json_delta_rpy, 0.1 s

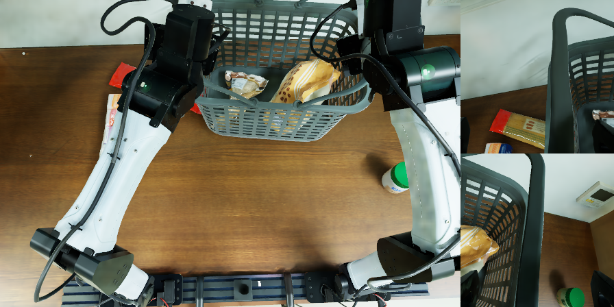R 428 -250 401, 75 -31 -59, -1 -89 45, 88. L 463 116 391, 88 10 -46, -2 -97 -26, 88. Camera 23 24 894, 36 0 -93, -2 -100 -1

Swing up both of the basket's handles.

{"right": {"position": {"x": -1.7, "y": -1.6, "z": -1.0}, "rotation": {"roll": 2.3, "pitch": -0.2, "yaw": 0.4}, "grip": 0.74}, "left": {"position": {"x": -2.3, "y": -1.2, "z": -4.2}, "rotation": {"roll": -3.9, "pitch": -0.8, "yaw": -0.4}, "grip": 0.74}}
